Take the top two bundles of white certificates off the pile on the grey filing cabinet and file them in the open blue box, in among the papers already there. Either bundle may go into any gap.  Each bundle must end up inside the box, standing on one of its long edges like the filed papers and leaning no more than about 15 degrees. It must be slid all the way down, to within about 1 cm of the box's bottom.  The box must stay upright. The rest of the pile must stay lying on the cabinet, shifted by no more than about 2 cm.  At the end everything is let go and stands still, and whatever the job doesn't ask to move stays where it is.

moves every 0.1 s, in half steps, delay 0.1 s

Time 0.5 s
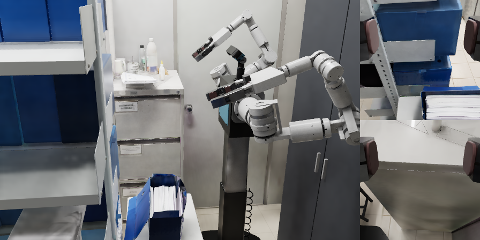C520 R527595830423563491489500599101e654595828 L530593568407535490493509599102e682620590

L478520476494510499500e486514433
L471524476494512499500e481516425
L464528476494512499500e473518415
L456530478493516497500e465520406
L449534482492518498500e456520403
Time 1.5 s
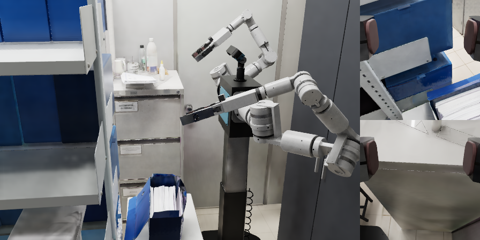C520 R527595830423563491489500599101e654595828 L504610561408537514524522595102e658630542

L405542536485526502500e385528411
L399542549482528504500e376532422
L396538563482528504500e364526430
L396536579480528506500e355522442
L397534595478530507500e348520456
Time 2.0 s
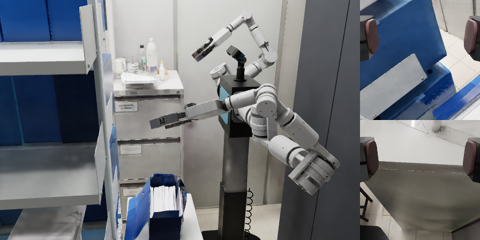C520 R527595830423563491489500599101e654595828 L477621575413538531545538581102e625638520

L402530611478530509500e342518469
L406518625475530513500e339514485
L414528641477532512500e338512502
L422514650476532515500e339508518
L434514662475532516500e341502533
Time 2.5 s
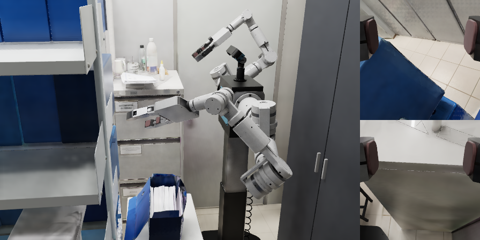C520 R527595830423563491489500599101e654595828 L451628609421538547560559554102e582642516

L446508673475532520500e348500548
L461502678478530521500e357498559
L475500683478530521500e365494571
L489494686477530524500e374490581
L504492687481530526500e386490590
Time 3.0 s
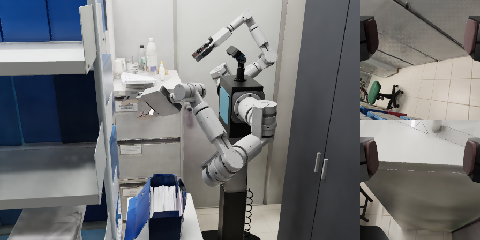C520 R527595830423563491489500599101e654595828 L440629657430536561558579521102e542641531

L518490683481530526500e400490593
L529492678483528525500e409486600
L541488670485526526500e423486600
L550488662485524526500e433484601
L558488653487524525500e444484599
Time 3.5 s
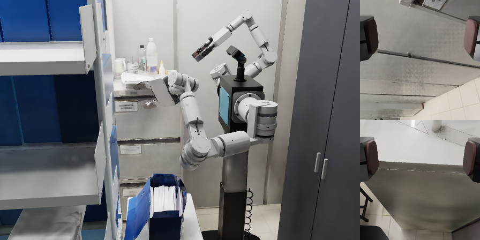C520 R527595830423563491489500599101e654595828 L449626706440531574539592493102e517637557

L565488641489522524500e457488593
L564490625490520522500e465488588
L566492612492518521500e473490578
L561492597496516519500e480492569
L555492581496514517500e485494559
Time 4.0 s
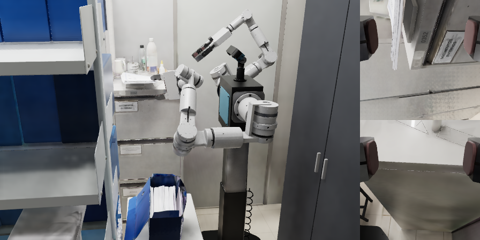C520 R527595830423563491489500599101e654595828 L466624742449526582516597479102e506634581

L545494564496510512500e490492551
L536494550497508511500e492494540
L526496533498506508500e497498525
L510498515499502506500e499500513
L496496500e501500502
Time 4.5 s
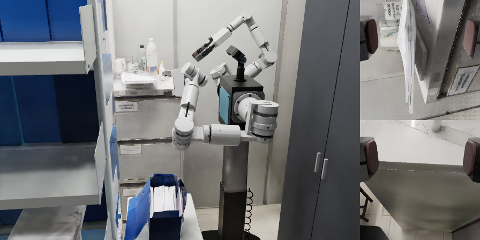C520 R527595830423563491489500599101e654595828 L479622757455523586504597476102e504632593

L492498495
L490498495
L489498493
L490498495
L490498495
L492498495
L496500498
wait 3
L489500505500500500460
L479500511500500500460
L475502513500498500476
